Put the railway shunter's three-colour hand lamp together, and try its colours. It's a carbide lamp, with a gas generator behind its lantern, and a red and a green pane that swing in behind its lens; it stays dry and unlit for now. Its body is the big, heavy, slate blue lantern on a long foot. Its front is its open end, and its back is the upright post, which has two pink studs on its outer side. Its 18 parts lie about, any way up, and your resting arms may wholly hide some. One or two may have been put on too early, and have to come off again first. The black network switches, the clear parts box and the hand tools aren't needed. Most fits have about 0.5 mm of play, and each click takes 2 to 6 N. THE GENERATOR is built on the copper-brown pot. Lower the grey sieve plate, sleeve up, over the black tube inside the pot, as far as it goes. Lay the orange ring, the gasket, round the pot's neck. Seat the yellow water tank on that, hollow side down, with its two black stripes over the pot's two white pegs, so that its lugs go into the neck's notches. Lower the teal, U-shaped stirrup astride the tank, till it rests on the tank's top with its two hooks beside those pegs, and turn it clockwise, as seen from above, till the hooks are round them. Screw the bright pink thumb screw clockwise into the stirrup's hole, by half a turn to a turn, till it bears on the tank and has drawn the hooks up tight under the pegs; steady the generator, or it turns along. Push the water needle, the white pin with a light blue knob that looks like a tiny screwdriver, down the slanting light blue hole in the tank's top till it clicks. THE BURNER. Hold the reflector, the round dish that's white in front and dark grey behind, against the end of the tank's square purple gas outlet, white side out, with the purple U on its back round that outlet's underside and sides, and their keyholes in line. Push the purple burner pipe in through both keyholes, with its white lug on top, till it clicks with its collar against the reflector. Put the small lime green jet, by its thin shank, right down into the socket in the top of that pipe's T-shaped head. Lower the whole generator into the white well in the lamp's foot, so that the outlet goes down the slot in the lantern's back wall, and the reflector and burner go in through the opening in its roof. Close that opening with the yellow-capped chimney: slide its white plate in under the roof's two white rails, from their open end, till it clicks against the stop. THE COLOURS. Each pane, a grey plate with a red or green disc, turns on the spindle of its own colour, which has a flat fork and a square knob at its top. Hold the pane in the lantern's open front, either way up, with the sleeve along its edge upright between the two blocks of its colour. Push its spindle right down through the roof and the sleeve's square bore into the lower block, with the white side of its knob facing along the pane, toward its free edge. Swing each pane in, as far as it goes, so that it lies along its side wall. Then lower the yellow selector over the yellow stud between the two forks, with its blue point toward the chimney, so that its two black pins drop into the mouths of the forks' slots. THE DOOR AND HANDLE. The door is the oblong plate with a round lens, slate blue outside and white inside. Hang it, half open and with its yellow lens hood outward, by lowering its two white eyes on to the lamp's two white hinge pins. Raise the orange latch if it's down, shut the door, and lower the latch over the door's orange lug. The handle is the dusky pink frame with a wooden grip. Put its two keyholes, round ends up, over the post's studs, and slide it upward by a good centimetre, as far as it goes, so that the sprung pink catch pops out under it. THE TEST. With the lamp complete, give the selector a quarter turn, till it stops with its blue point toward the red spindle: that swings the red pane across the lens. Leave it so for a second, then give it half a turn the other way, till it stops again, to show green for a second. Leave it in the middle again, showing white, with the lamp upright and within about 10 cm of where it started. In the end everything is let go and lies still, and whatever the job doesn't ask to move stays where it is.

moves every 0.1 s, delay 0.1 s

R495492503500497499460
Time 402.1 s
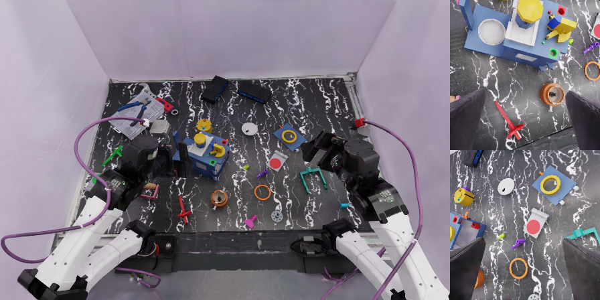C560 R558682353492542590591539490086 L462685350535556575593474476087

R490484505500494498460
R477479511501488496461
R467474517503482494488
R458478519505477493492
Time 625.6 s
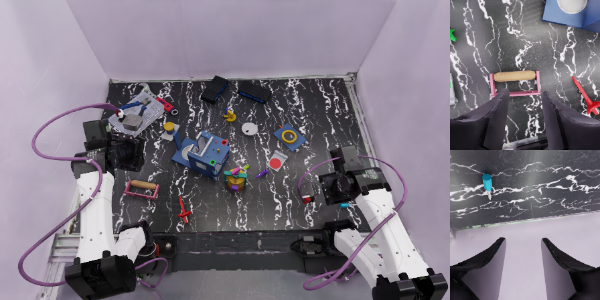C560 R597711333513594533480470593039 L428694355518576562596499473035

R504538489497505507500
R502533493499504506500
R501528495499503506500
R497522499499500505500
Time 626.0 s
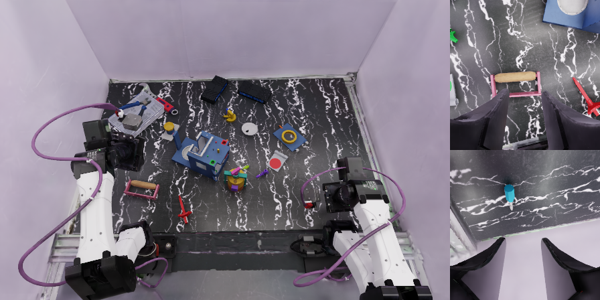C560 R601721326514595530492471595039 L428693356518575563596499473035

R497520501499499505500
R496520502499499504500
R497521500498499504500
R496521500498499504500
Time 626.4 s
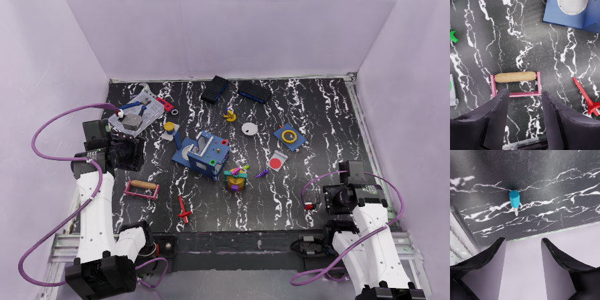C560 R602724325513594530495470595039 L428693356518575563596499473035

R497520500499500504500
R497520500499499504500
R497519500499499504500
R496516501498499504500
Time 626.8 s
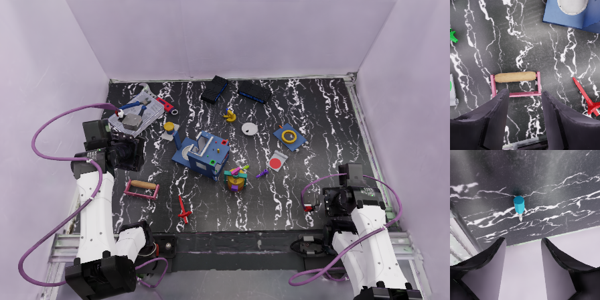C560 R602728324513595530497471595039 L428693356518575563596499473035

R495513502498498504500
R495512502498498504500
R495512502498498504500
R495512501498498504500
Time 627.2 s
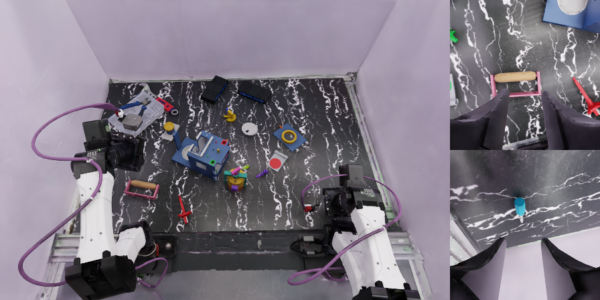C560 R602728324513595530497470595039 L428693356518575563596499473035

R496511501498498503500
R497507501
R498503501
hold
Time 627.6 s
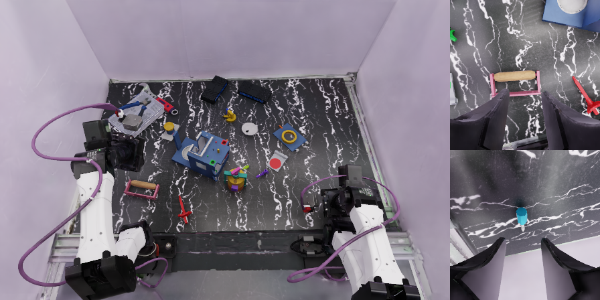C560 R601731325510595529496472596039 L428694355519576563596499473035

hold
hold
hold
R501507500498500499500
R501513501496499498500
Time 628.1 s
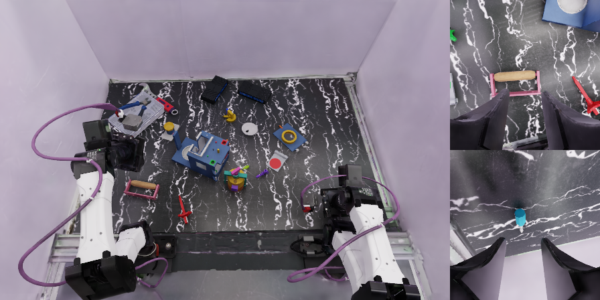C560 R601732325509595529496471596039 L428694355519576562596499473035

R501513501496499498500
R502512503497500497500
R502509505
R502509506500500497500
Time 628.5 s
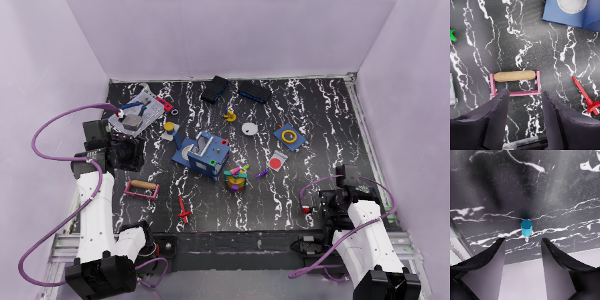C560 R601736324508597524495476597039 L428694355519576562596499473035

R503506504
R503505504501501497500
R504505503501501497500
R504507502501502498500
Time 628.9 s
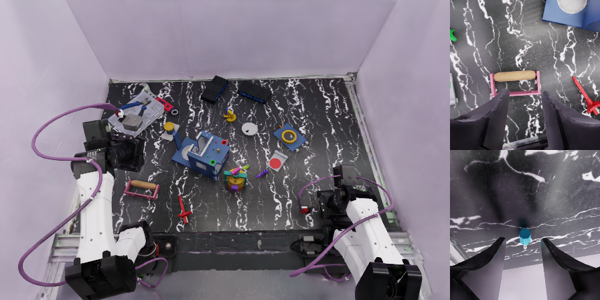C560 R601739325509597523494477597039 L428694355519576562596499473035

R504507502501502498500
R504506503501502498500
R503503502
R503500502
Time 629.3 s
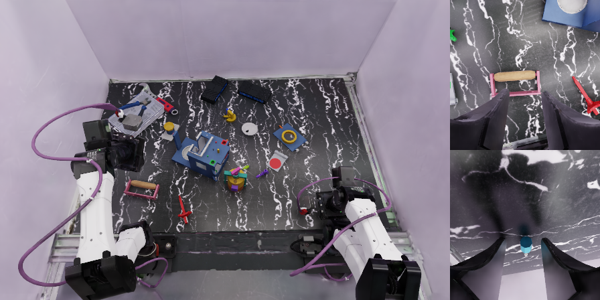C560 R601741326509597523494477597039 L428694355519576562596499473035

R503499502
R503499501
R503499500
R503499499
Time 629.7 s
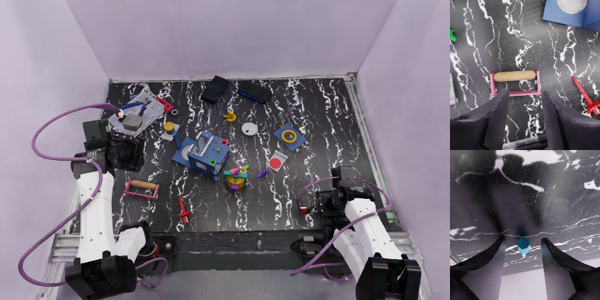C560 R601742326509597524494476597039 L428694355519576562596499473035

R503500499
R502500499
hold
hold
